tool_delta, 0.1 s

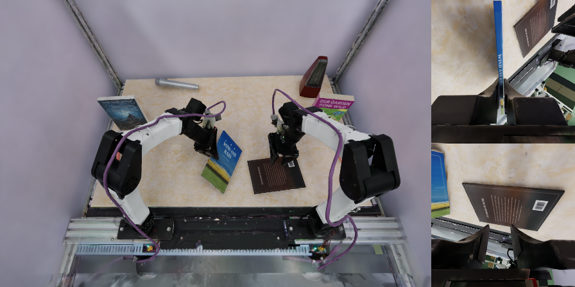R 216 785 349, -22 97 -3, 97 23 8, 44. L -28 759 366, 61 79 -6, 74 -59 -32, 7. Camera 863, -3 87 48, 100 4 0

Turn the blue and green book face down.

R500500500500500500501 L506490500489510491493
